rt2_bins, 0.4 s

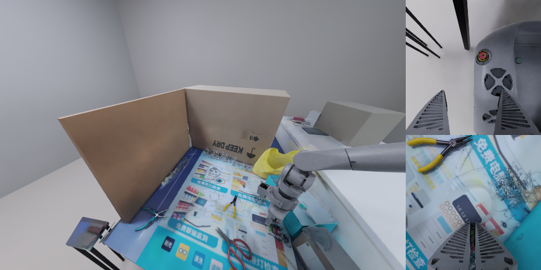R 327 -307 14, 1 0 -100, 62 -79 0, 8. L 31 278 -289, 26 0 -97, 1 -100 1, 119. Base. Camera 46 23 668, 87 0 -49, 0 -100 1

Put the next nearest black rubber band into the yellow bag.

0 130 125 131 128 127 127 243 128 128 128 128 128 128 2 128 128 128
